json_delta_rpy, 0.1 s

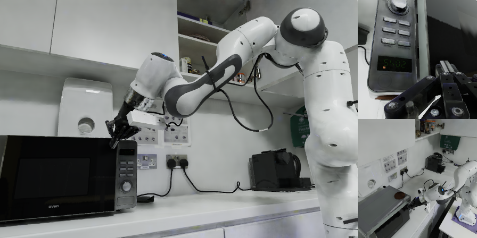R 394 514 231, 66 31 -68, -43 90 0, 0. Camera -349 605 119, 88 -40 26, -40 -91 -4

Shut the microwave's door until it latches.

{"arm": {"position": {"x": -0.1, "y": 0.3, "z": 0.2}}}
